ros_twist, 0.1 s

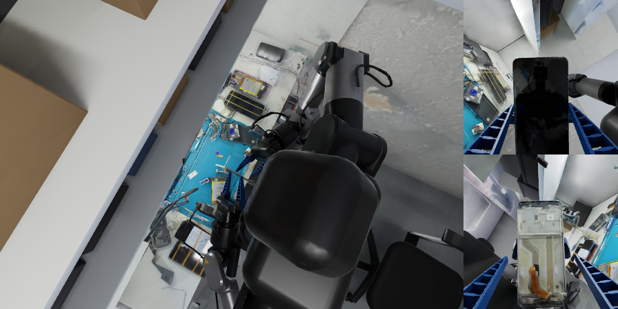R 163 -80 192, 36 91 21, 50 0 -86, 98. L 186 -43 206, 30 -94 17, -50 0 86, 76. Camera 180 -3 940, 7 -14 -99, -89 -45 0

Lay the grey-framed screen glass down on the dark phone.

right_twist: {linear: {x: 0.000, y: 0.014, z: 0.000}, angular: {x: 0.00, y: 0.00, z: 0.00}}
right_gripper: {position: 0.098}
left_twist: {linear: {x: 0.000, y: 0.000, z: 0.000}, angular: {x: 0.00, y: 0.00, z: 0.00}}
left_gripper: {position: 0.066}
